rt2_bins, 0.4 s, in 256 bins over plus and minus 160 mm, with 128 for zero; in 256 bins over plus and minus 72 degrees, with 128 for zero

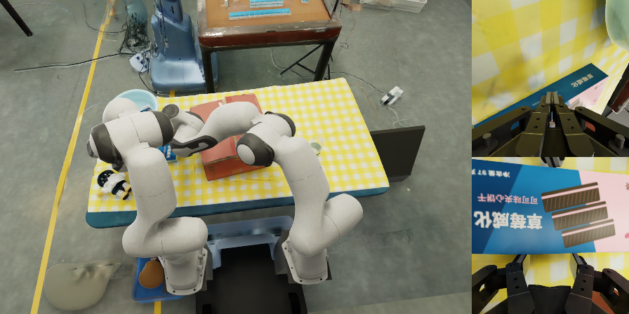R 528 281 42, 16 9 -98, 99 -7 16, 51. L 535 408 42, 45 -55 -70, 81 -8 58, 1. Camera -194 36 1192, 48 -2 -88, -8 -100 -1

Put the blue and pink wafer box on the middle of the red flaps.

0 128 132 129 128 128 128 101 128 124 129 128 128 128 255
